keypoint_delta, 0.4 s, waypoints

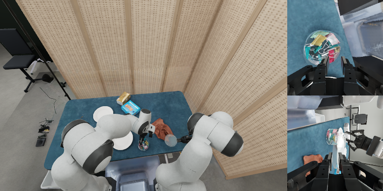R 318 969 355, -94 34 2, -34 -94 1, 13. L 13 1004 353, -7 95 -31, -22 -32 -92, 26. Camera 1108, 2 76 65, 100 -3 0

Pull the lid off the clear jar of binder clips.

R500500500496488500505512500 L508527499500502503499499495
